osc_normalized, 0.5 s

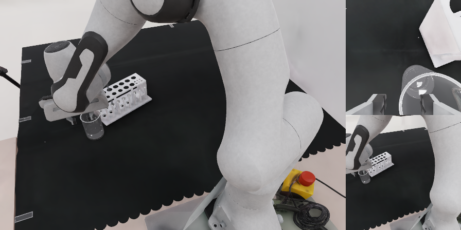R 463 363 93, 0 0 -100, 1 -100 0, 40. Camera -231 298 742, 66 -26 -71, -35 -94 2

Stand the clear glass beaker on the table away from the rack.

[-0.001, -0.002, -0.005, -0.003, 0.004, 0.008, 0.22]
